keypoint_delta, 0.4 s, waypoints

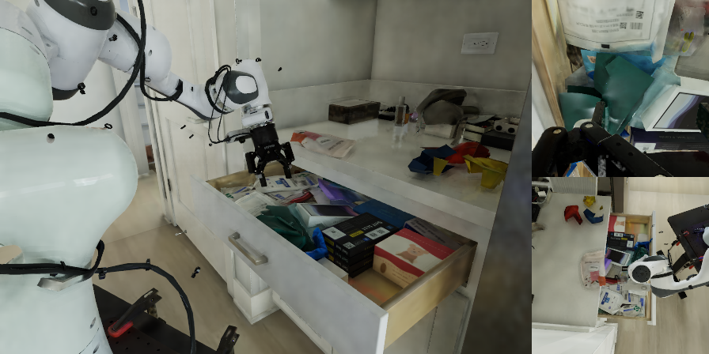R 22 364 851, 24 93 -29, 82 -3 58, 84. Camera 316, -1 38 93, 100 3 0

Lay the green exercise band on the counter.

R497508502476499504494505491
